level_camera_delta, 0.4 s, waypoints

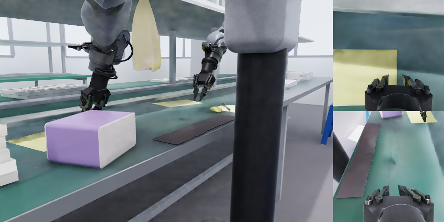R 125 150 1082, -32 76 -56, -86 2 52, 25. L -245 188 828, -34 92 21, 52 -1 86, 37. Camera 210, 0 18 98, 100 0 0

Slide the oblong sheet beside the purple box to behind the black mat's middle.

R581500575516464495511 L494498498500499501501
